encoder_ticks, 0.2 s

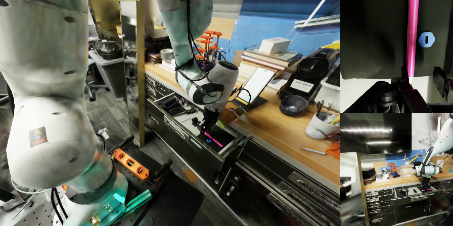R joints -18 19 1 -140 14 159 -106, 458 -135 -90, 1 9 -100, -96 27 1, 35. Camera -12 -297 429, 59 48 -65, 62 -79 -3
1843,2270,2058,459,2208,3853,847,35

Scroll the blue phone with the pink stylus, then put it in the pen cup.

1836,2317,2066,486,2214,3875,836,35
